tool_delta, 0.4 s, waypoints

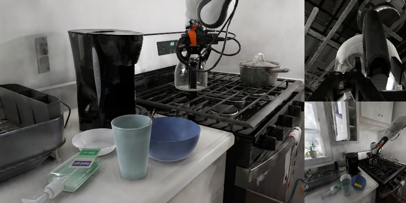R 171 182 1110, 3 94 34, -100 1 5, 48. Camera 334, 0 29 96, 100 2 0

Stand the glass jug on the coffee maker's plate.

R494501506499494500499
